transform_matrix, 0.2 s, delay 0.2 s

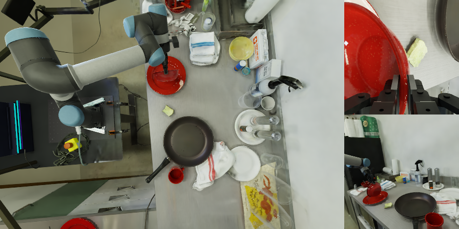R 539 213 184, 4 -69 -72, 5 -72 69, 7. Camera 555 -81 1046, 0 6 -100, 100 -7 0
matrix: 0.998 0.051 0.044 0.539 0.067 -0.722 -0.689 0.213 -0.003 0.690 -0.724 0.184; gripper: 0.007

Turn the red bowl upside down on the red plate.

matrix: 0.998 0.028 0.060 0.539 0.067 -0.474 -0.878 0.230 0.004 0.880 -0.475 0.196; gripper: 0.000
